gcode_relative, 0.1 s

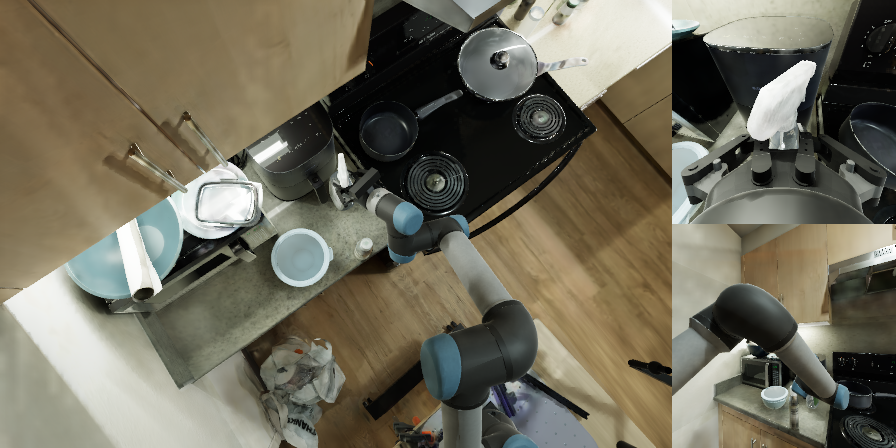R 854 -161 203, 81 7 -59, 9 -100 0, 36. Camera 592 99 1371, 14 -13 -98, -65 -76 0

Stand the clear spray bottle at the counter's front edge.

G91 G1 X0.3 Y0.3 Z-0.4 A0.0 B0.0 C0.0 S0.1
